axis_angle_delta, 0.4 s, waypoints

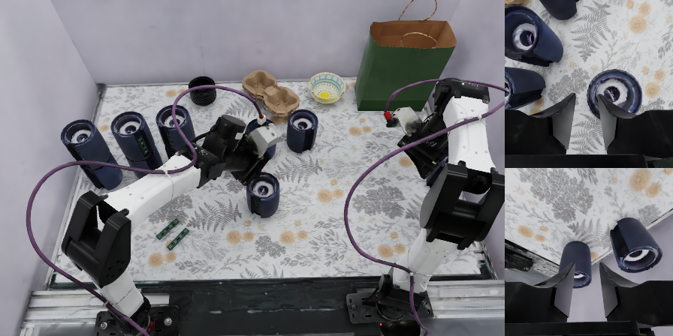R 292 -431 165, 8 5 -100, 67 -74 1, 35. L 337 -4 144, 41 -60 -69, -86 -51 -7, 34. Camera -178 11 952, 54 -1 -84, -6 -100 -3

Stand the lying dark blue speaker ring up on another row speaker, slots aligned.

right position: 0.3 -2.6 0.8; rotation: -0.73 0.00 -0.69 3.5; gripper: 3.5
left gripper: 3.4
